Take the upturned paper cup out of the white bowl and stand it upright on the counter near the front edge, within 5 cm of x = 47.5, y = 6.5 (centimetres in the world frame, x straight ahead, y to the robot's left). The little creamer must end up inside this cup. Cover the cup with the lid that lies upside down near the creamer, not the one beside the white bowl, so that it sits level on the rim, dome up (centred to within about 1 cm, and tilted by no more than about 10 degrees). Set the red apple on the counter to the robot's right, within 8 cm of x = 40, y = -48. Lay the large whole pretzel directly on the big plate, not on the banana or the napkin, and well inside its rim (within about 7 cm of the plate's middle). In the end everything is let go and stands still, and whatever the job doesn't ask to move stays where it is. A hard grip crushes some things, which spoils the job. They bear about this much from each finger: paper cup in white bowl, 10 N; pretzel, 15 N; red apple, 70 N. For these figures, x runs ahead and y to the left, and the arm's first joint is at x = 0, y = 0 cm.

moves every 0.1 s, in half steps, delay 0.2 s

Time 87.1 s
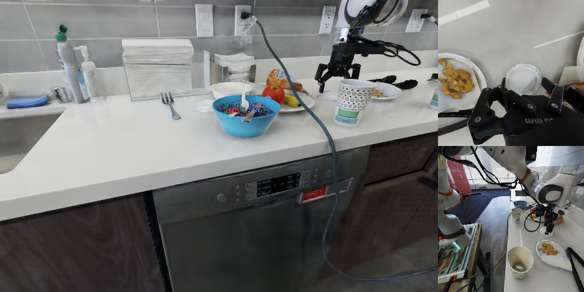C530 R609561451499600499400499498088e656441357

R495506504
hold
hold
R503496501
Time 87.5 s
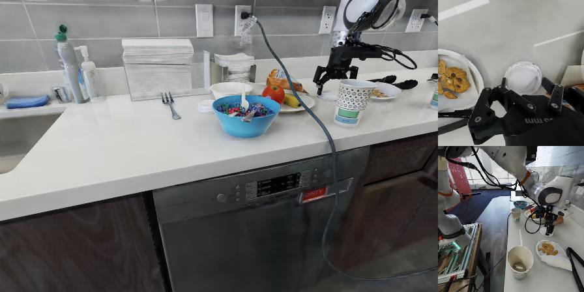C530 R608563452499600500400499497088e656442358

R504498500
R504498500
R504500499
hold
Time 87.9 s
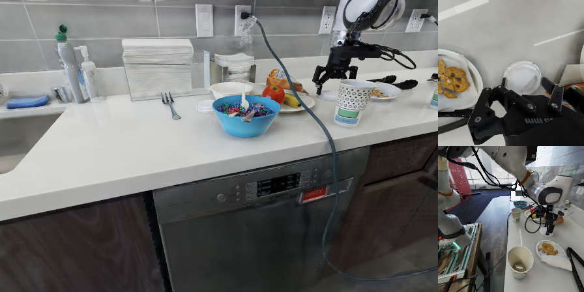C530 R608563453499600500400499498088e655442358

hold
hold
R501498497497498499472
R501498497497500499472
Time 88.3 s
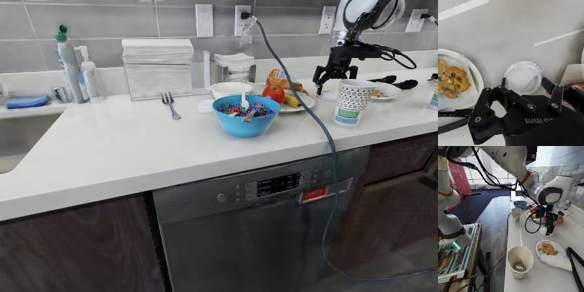C530 R608563453500600500400500498088e655442358

R501498497497500499475
R503500497497500499477
R503500497497500499477
R501500497497500499477
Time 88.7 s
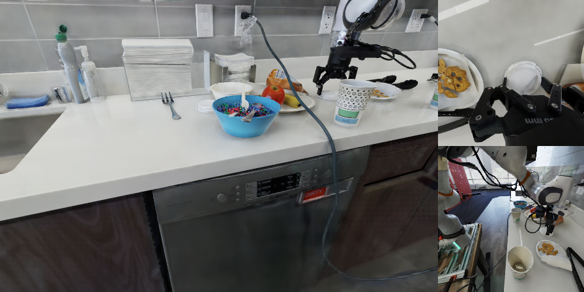C530 R608563453500600500400500498084e655442358

hold
hold
hold
hold
hold
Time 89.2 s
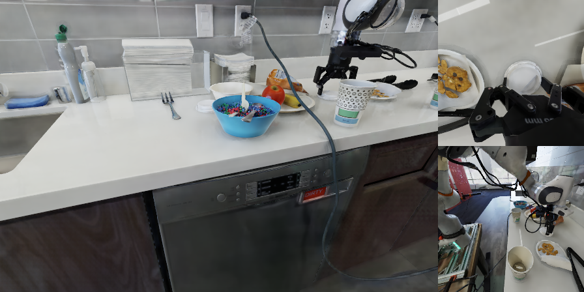C530 R608562453500600500400500498084e655442358

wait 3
R500492500
R499482498
R495460491501498502490
R491440480
R478412459501494502490
R468394437499490503490
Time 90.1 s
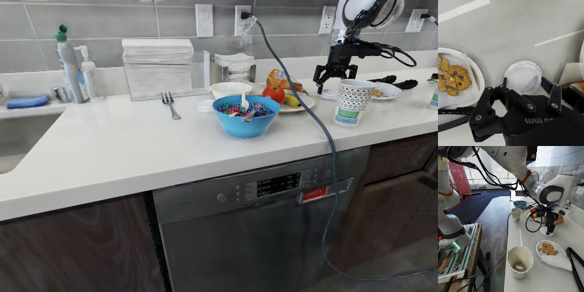C530 R608560453501600500400501498084e655441357

R459386413499488503490
R457388394498486501490
R461408389498484501490
R467426388498484501490
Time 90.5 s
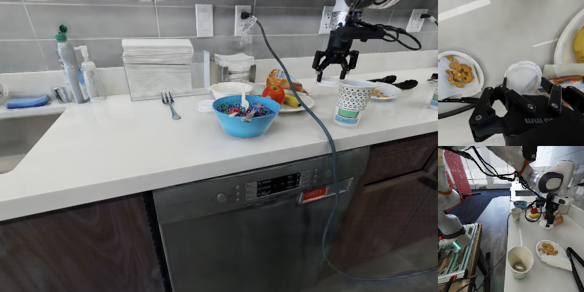C530 R602547449500600500400500495083e654436351

R475444396498486501490
R475458398498486501490
R473464397498486501490
R471468398501486502490
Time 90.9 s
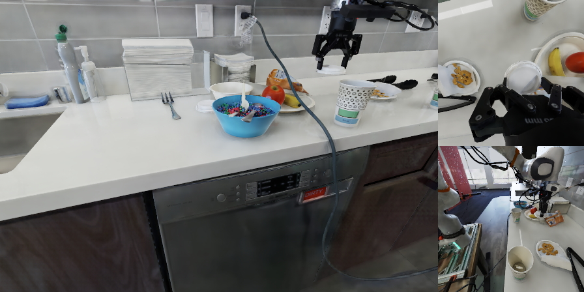C530 R594535435501600500401501488083e653428340

R470468396501484502490
R472466395501484502490
R475468403500486500490
R489478423500490500490
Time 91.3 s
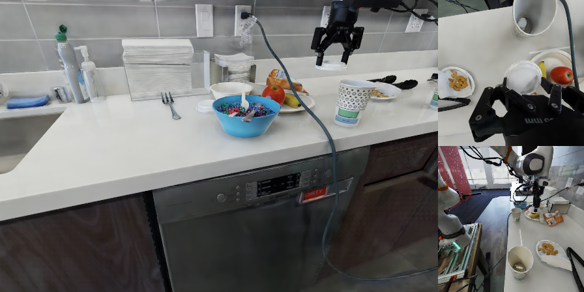C530 R586530423500600500402500481083e652423332

R492482433500490500490
R497486439498492501490
R496488442498492501490
R495490446499492503490
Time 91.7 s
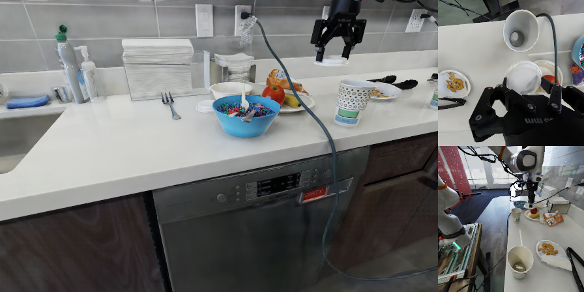C530 R582526415501600500403501477083e652421325

R497492452501492502490
R501494457500494500490
R503494461
R503496463498496501490
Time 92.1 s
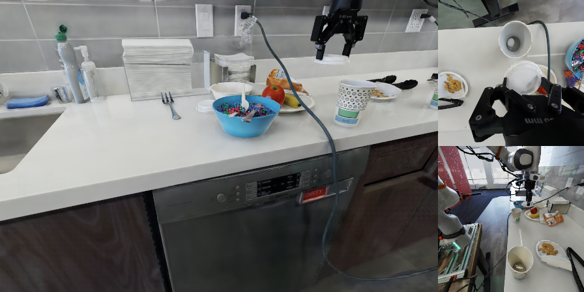C530 R580524410500600500403500475083e651420322

R503496463499496503490
R503496463
R505498466
R509500471
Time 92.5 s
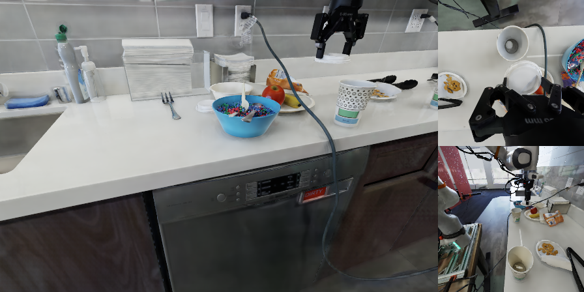C530 R578523408500600500404500474083e651419321

R510502475
R511504479
R509504479
R509504479
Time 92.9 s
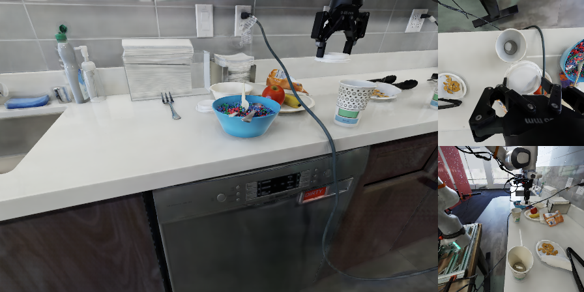C530 R578523406500600500404500473083e651419319

R509502484
R507500491
R506500498
R503500503
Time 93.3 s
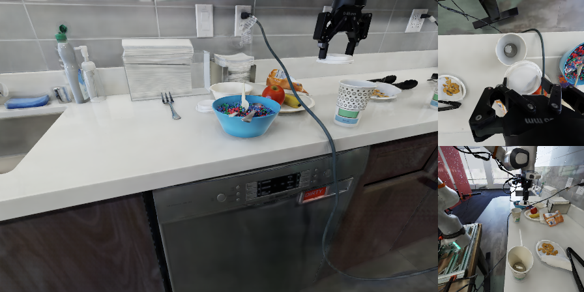C530 R579523404500600499404500472083e652418318

R500502506
R496502508
R496502506
R495502504
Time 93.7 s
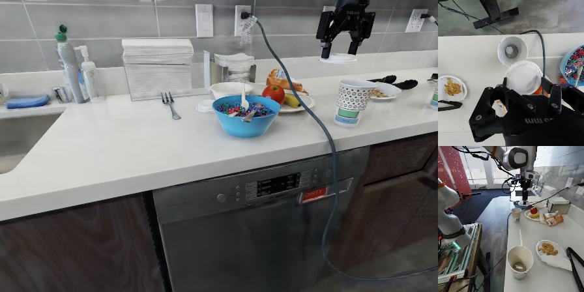C530 R580523403500600500404500472083e652418316

R495502504
R496502501
R496502501
R496502501
R502504495
R508508488
R521512471
R535514457
